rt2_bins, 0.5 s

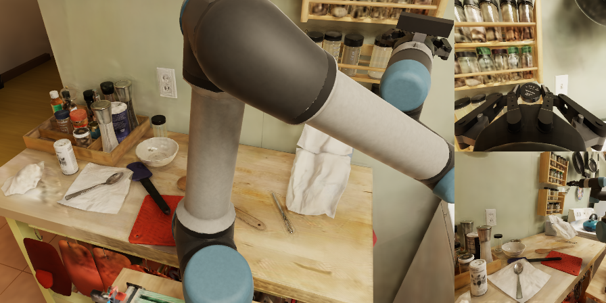R 550 -294 491, 98 -18 4, -17 -98 -7, 47. Camera -343 -120 739, 78 24 -58, 29 -96 0

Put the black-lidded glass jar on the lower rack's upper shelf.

0 150 127 125 124 108 131 233
